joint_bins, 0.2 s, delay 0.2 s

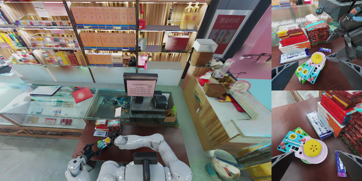R joints -33 -99 -9 -73 83 29 -33, 343 320 115, 36 61 -71, 86 -51 0, 84. L joints 123 -80 -154 -121 2 29 -84, 249 412 216, 75 -31 -59, -37 -93 1, 90. Camera -67 49 1290, 70 0 -72, 0 -100 0

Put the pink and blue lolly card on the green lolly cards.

127 128 130 128 126 129 128 242 128 128 128 128 128 128 128 255
